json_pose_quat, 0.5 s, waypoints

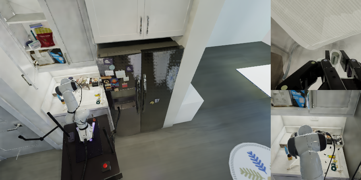R 682 76 33, 24 9 -97, -51 86 -4, 21. Camera -940 -346 1503, 65 -24 -72, -34 -94 0
{"arm": {"position": [0.682, 0.076, 0.033], "rotation": [0.131, -0.263, 0.956, 0.013], "gripper": 0.021}}

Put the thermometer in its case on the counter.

{"arm": {"position": [0.695, 0.085, 0.018], "rotation": [0.132, -0.260, 0.956, 0.008], "gripper": 0.000}}
